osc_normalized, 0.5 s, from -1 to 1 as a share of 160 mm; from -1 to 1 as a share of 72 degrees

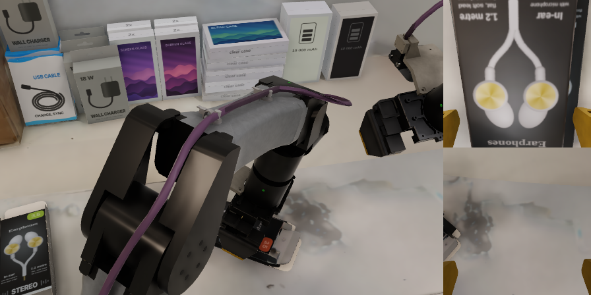R 270 -274 216, 48 -1 -88, 1 -100 2, 92. L 293 -62 47, 4 22 -97, 77 -63 -11, 88. Camera -77 76 620, 68 -18 -71, -25 -97 0

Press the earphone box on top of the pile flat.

[0.002, -0.002, 0.001, 0.000, 0.000, 0.000, -1.00, 0.124, 0.015, 0.147, -0.149, -0.043, -0.001, -0.83]
